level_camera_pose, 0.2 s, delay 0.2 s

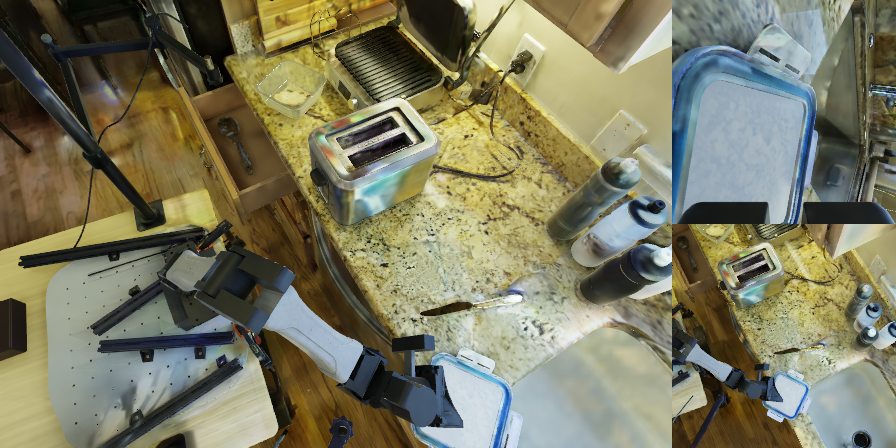R 228 785 -13, 85 52 -4, 52 -85 -7, 0. Camera 826, 0 89 46, 100 0 0
R557696247585552496552415493000

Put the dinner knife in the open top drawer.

R558694247586551496550414495000
